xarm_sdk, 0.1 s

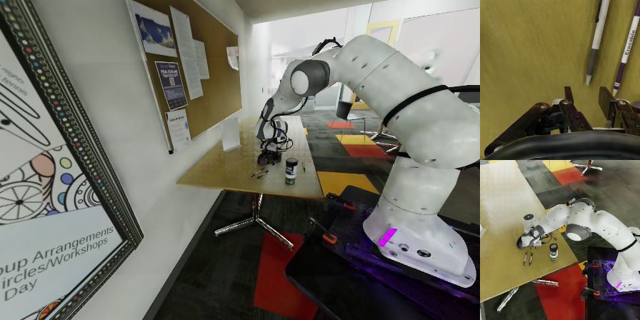R 629 -237 68, 3 -1 -100, 99 16 3, 36. Camera 58 556 590, 66 -60 -45, -69 -72 -7
arm.set_servo_cartesian([629.3, -237.1, 68.1, 178.4, 1.1, 99.1])
arm.set_gripper_position(338)

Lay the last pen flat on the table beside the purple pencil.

arm.set_servo_cartesian([586.5, -271.8, 87.3, 180.2, 0.0, 105.0])
arm.set_gripper_position(332)
